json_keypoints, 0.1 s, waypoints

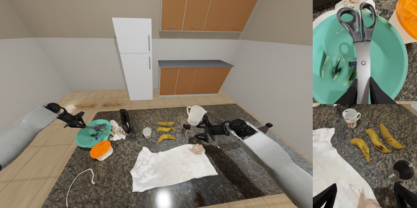R 473 -229 237, 37 64 -67, 86 -50 -1, 81. L 568 586 184, 2 -47 -88, -100 -9 2, 17. Base. Camera 154 59 743, 77 -3 -64, -3 -100 1
{"right": {"points": [429.0, -306.1, 318.3, 429.2, -203.5, 238.0, 516.8, -254.6, 237.0]}, "left": {"points": [565.9, 641.9, 289.7, 550.2, 584.1, 184.1, 586.6, 587.3, 183.2]}, "base": [0.0, 0.0, 0.000]}

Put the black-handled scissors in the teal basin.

{"right": {"points": [428.3, -305.8, 318.4, 429.1, -203.4, 237.8, 516.7, -255.4, 237.0]}, "left": {"points": [566.9, 654.5, 288.1, 560.2, 597.9, 182.0, 580.1, 599.8, 181.6]}, "base": [-0.1, 0.0, 0.001]}
